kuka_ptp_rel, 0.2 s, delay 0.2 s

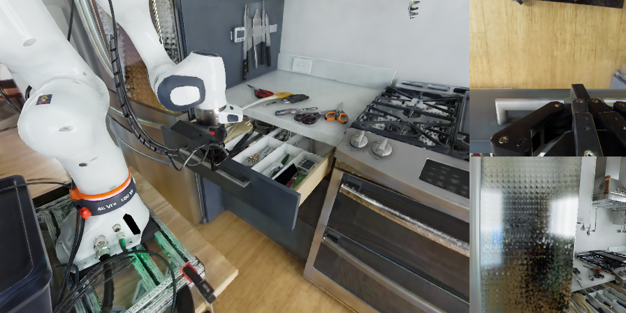R joints -26 -13 24 -173 17 161 -25, 293 -40 -34, -2 0 -100, -8 100 0, 0. Camera -57 -517 426, 55 60 -58, 73 -69 -2

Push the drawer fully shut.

PTP_REL {A1 4.60, A2 6.35, A3 -10.70, A4 2.45, A5 -21.95, A6 3.56, A7 15.59}
GRIP(0.4)
